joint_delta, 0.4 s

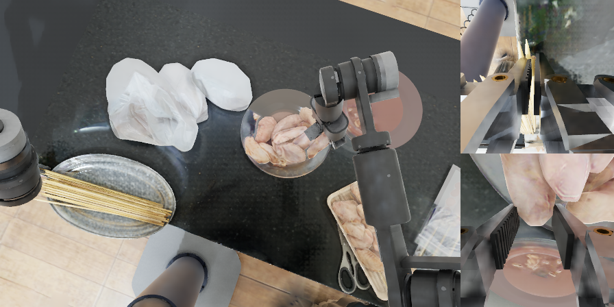R joints -25 89 40 -42 28 96 -112, 634 -255 44, 10 -27 -96, 64 75 -14, 31. L joints -147 -112 3 -106 51 120 -12, 301 392 24, 3 -53 -85, 100 6 0, 3. Camera 371 -88 832, 16 6 -99, 35 -94 0

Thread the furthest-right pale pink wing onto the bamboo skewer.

R500493500482503509504488 L500500500500500500500497
